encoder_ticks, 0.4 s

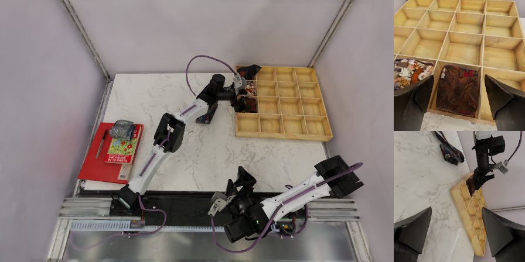R joints 114 73 35 -50 82 25, 90 -104 155, 90 42 -14, 31 -36 88, 83. L joints -36 159 137 8 46 11, 493 -203 108, 11 -98 -16, -99 -11 -1, 84. Camera -165 13 955, 49 3 -87, 1 -100 -3
3346,2879,2443,1482,2983,2327,83,1636,3853,3608,2138,2574,2175,84

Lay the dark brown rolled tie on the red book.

3346,2879,2443,1482,2983,2327,84,1636,3887,3605,2144,2580,2179,84
